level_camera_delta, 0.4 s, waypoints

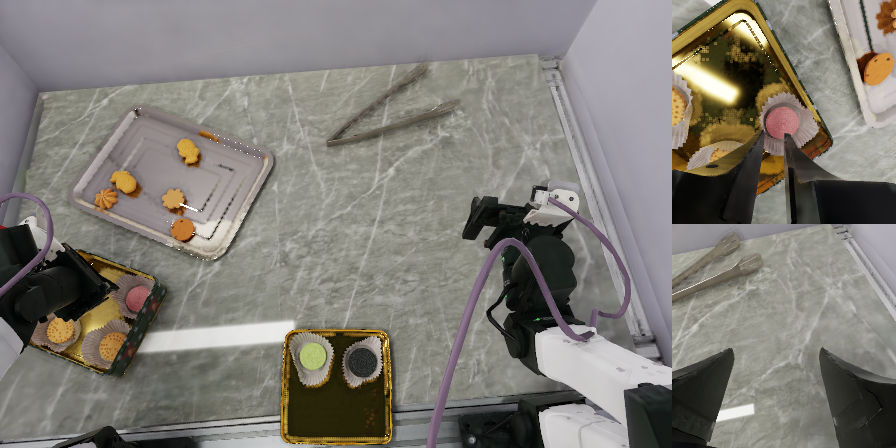R 264 672 317, 9 18 98, 99 8 -11, 83. L -395 715 192, -10 88 47, 78 -23 59, 22. Camera 790, -2 92 39, 100 2 0

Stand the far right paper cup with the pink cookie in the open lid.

R500500500500500500500 L504546489479500493501
